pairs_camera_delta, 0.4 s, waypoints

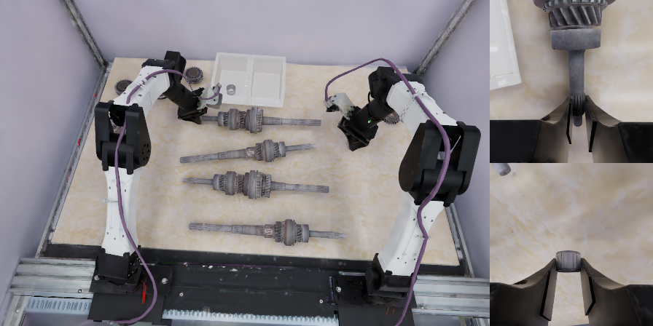R 328 -62 915, -31 38 87, 47 -74 49, 31. L -148 -148 996, 56 36 75, -10 92 -37, 17. Camera 840, 0 -46 -89

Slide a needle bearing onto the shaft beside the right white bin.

R: position x=-27 y=-39 z=-6 rotation rx=+15.7 ry=-20.8 rz=-2.4 grip=-11 | L: position x=+2 y=+0 z=-2 rotation rx=+0.2 ry=-1.1 rz=+0.0 grip=-17
